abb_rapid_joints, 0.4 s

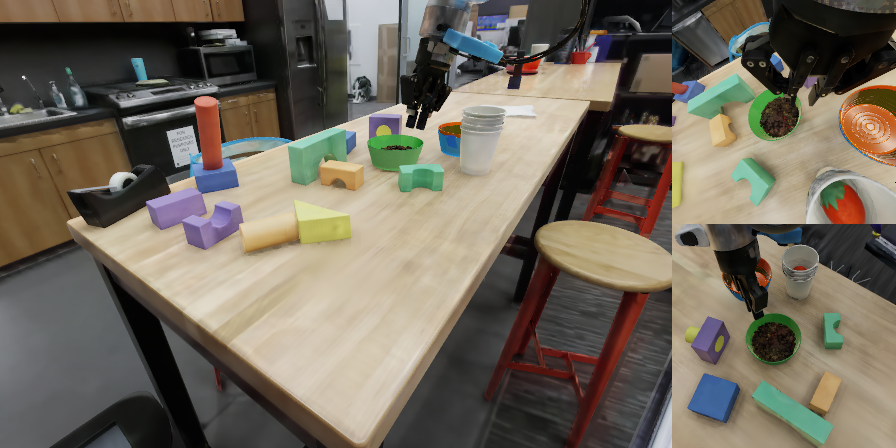R joints -5 25 -24 -100 29 118 -32, 603 -220 78, 6 26 -96, -16 -95 -27, 29. Camera 151 420 262, 66 -57 -49, -67 -74 -4
MoveAbsJ [-4.5,25.2,-23.6,-100.2,28.9,118.4,-32.0], vmax, fine, tool0;
g_MoveTo 29.0;

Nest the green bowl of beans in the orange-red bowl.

MoveAbsJ [-2.9,24.2,-24.0,-101.8,27.1,119.3,-29.3], vmax, fine, tool0;
g_MoveTo 28.2;
